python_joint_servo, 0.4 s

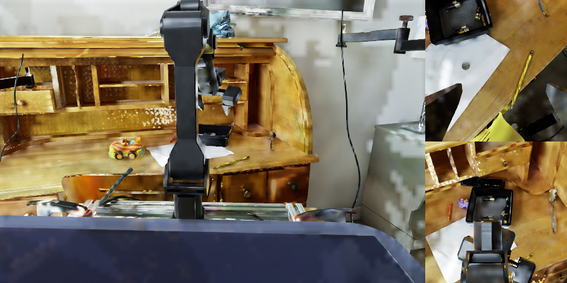R joints -3 90 72 -40 8 21, 397 -43 192, 52 -17 -83, -43 -90 -8, 86. Camera -542 -67 378, 95 3 -30, 3 -100 0
arm.servo_j([-0.047, 1.568, 1.260, -0.696, 0.147, 0.375])
arm.gripper.move(0.086)

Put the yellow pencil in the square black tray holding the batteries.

arm.servo_j([-0.094, 1.844, 1.230, -0.636, 0.256, 0.673])
